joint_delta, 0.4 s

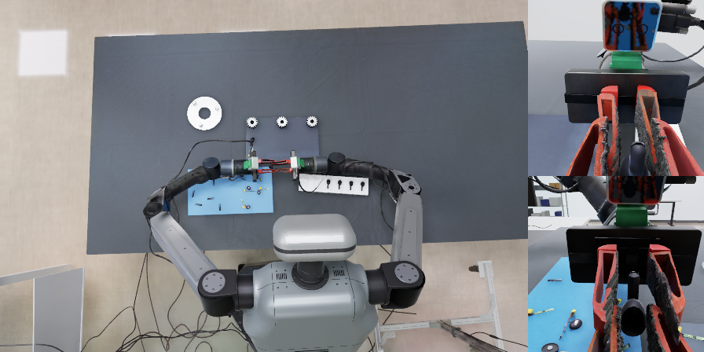R joints 2 155 -94 92 -29 -132, 386 66 99, -1 100 2, 100 1 1, 13. L joints -3 140 -90 -89 41 129, 387 65 111, -2 -100 1, -100 2 0, 24. Camera 170 116 1482, 13 -1 -99, -4 -100 0

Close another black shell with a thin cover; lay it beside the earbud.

R500489500500501497487 L500486494502503499501
